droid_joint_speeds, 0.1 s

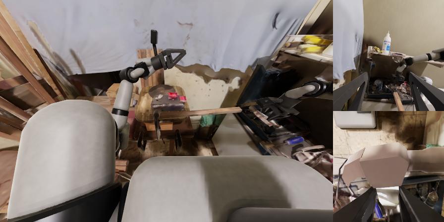R joints -70 92 -74 -93 7 -11 -67, 378 -455 219, 2 10 -99, 100 -1 2, 34. L joints -19 17 0 -120 58 40 -56, 515 -9 482, 0 -94 35, -99 6 16, 69. Torso joints 669. Base. Camera 62 60 585, 71 0 -71, -1 -100 0

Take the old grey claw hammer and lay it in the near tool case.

[0.09, 0.06, -0.16, 0.01, -0.47, -0.03, 0.30, 1.00, 0.00, 0.00, 0.00, 0.00, 0.00, 0.00, 0.00, 0.22, 0.000, 0.000, 0.000, 0.00]
